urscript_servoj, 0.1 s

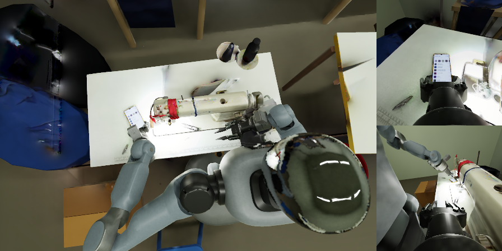R joints -69 65 10 130 -8 -40 -76, 195 76 140, -11 85 -51, 99 4 -16, 29. L joints 122 -28 -55 -122 -89 17 -38, 322 473 7, 55 22 -81, 37 -93 0, 76. Camera 75 217 1136, 18 -1 -98, -12 -99 -1
servoj([-1.1958, 1.1357, 0.1678, 2.2724, -0.1408, -0.6911, -1.3235]) # right
rq_move(183) # right
servoj([2.1214, -0.4915, -0.9576, -2.1270, -1.5478, 0.2968, -0.6705]) # left
rq_move(66) # left

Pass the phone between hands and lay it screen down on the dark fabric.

rq_move(180) # right
servoj([2.1270, -0.4952, -0.9725, -2.1335, -1.5520, 0.3064, -0.6726]) # left
rq_move(167) # left
